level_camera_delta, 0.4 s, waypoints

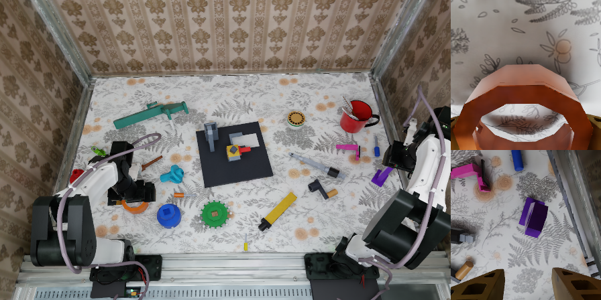R 462 801 407, 9 96 25, 94 0 -35, 34. L -305 937 361, 0 100 2, 100 0 9, 81. Camera 965, -2 87 50, 100 2 0

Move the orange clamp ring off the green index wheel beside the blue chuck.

R500500500500500500501 L498511500502498499459
